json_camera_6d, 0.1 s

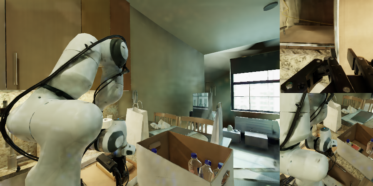R -108 487 593, 1 100 -1, -72 2 70, 22. Camera 547, -2 -100 0
{"arm": {"position": [-0.108, 0.487, 0.593], "rotation": [-0.697, -0.001, -0.717, -0.717, 0.019, 0.697], "gripper": 0.022}}

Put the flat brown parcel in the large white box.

{"arm": {"position": [-0.126, 0.463, 0.618], "rotation": [-0.696, 0.005, -0.718, -0.717, 0.028, 0.696], "gripper": 0.022}}
